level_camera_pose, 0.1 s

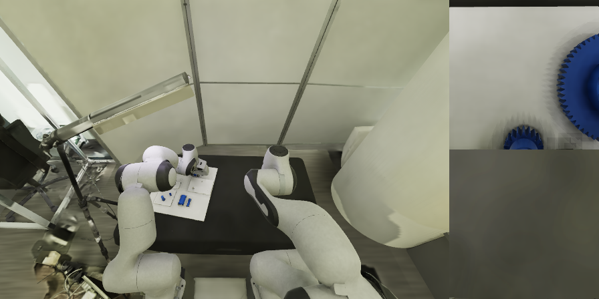R 196 809 458, 0 100 1, 100 0 5, 78. L -207 1094 725, 0 100 0, 98 0 -19, 35. Camera 1116, 0 75 66, 100 0 0
R549702364500600501600500505078 L448773431500600500598500481035

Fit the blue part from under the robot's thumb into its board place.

L448774433500600500598500481036
